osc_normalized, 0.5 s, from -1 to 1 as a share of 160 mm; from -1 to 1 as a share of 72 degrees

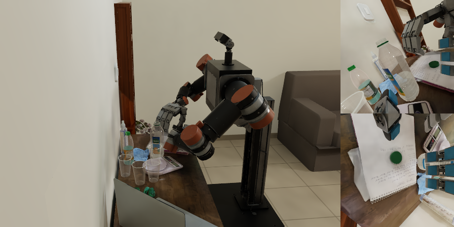R 304 -152 119, 12 4 -99, -90 -42 -13, 81, tips -101 -52 143, -125 -148 145, -99 -167 142, -71 -184 139. L 335 56 133, 86 -49 -9, -50 -87 0, 123, tips -103 42 146, -145 187 137, -116 204 136, -83 215 136. Camera 523 1775 936, -10 -93 -34, -99 11 0

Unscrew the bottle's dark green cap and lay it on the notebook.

[-0.031, -0.035, 0.110, -0.005, 0.003, -0.006, -0.20, 0.000, 0.000, 0.000, 0.000, 0.000, 0.000, 0.000, 0.000, 0.000, 0.000, 0.000, 0.000, 0.000, 0.000, 0.000, 0.000, 0.000, 0.000, -0.77, 0.000, 0.000, 0.000, 0.000, 0.000, 0.000, 0.000, 0.000, 0.000, 0.000, 0.000, 0.000]
